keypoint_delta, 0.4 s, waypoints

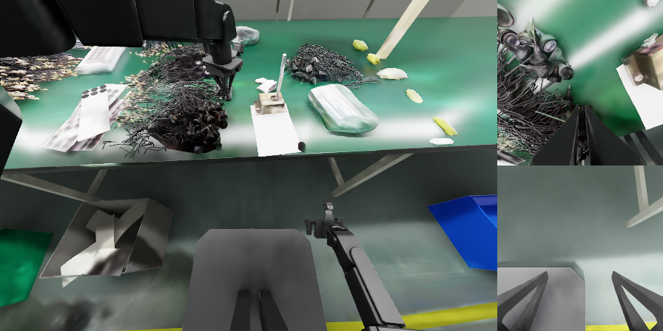R 309 668 99, 0 87 49, 100 0 0, 99. L -76 282 465, 0 100 1, 87 1 -49, 10. Base. Camera 351, 0 86 50, 100 0 0

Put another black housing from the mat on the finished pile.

R500500500 L446466486496500505507501497 B500500499
